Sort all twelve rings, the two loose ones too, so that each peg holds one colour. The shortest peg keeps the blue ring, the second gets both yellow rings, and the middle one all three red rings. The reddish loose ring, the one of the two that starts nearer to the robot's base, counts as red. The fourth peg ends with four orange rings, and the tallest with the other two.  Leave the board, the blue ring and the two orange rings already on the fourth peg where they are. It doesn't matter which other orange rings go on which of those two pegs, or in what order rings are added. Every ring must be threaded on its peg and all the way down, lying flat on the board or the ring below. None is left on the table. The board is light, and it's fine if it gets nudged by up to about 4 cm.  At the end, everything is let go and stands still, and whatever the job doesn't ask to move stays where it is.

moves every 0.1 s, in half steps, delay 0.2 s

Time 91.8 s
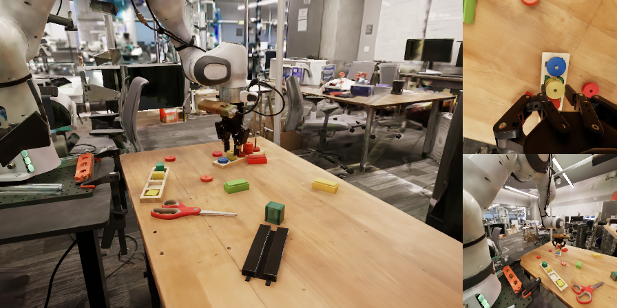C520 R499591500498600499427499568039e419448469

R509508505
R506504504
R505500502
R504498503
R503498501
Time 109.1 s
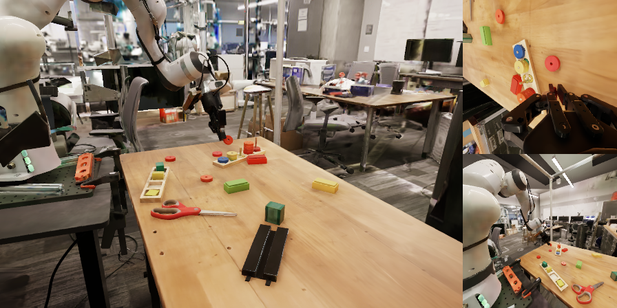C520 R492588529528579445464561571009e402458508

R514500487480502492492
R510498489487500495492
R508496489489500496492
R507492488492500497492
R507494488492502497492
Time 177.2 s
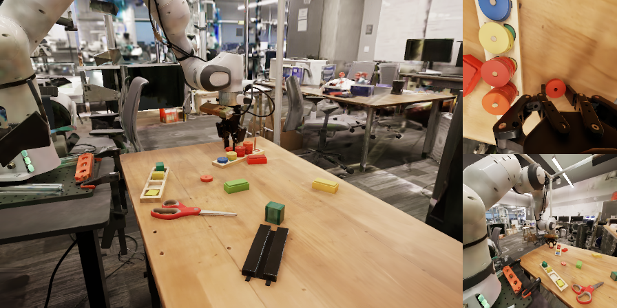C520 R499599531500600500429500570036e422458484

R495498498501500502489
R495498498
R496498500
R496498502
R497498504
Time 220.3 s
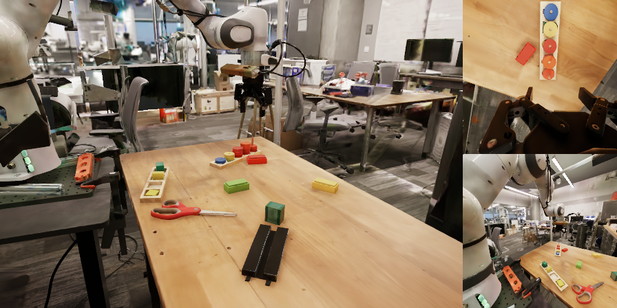C520 R518565521499600500428500569080e419450475

hold
hold
hold
hold
hold
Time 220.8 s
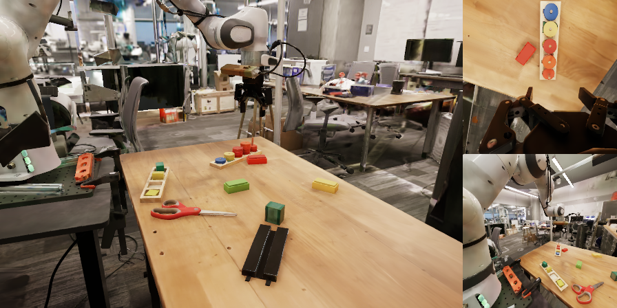C520 R518565521499600500428500569080e419450475

done
